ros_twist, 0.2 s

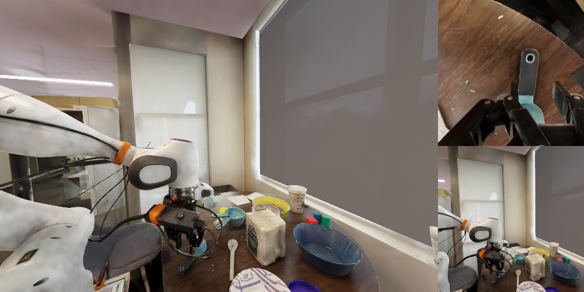R 295 -41 49, -1 1 -100, -72 69 1, 44. Camera 215 -456 400, 44 90 -6, 90 -44 -2

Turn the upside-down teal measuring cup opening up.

twist: {linear: {x: 0.001, y: 0.002, z: -0.041}, angular: {x: 0.00, y: 0.00, z: 0.00}}
gripper: {position: 0.044}
